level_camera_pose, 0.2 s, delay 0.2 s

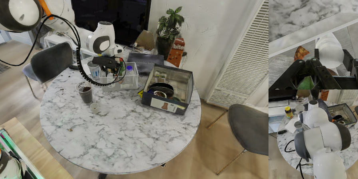R -142 636 777, 0 100 -1, -96 0 28, 46. Camera 735, 2 70 71, 100 -3 0
R465659444500600499404500528046

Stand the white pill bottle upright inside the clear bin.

R464659445500600500404500529011
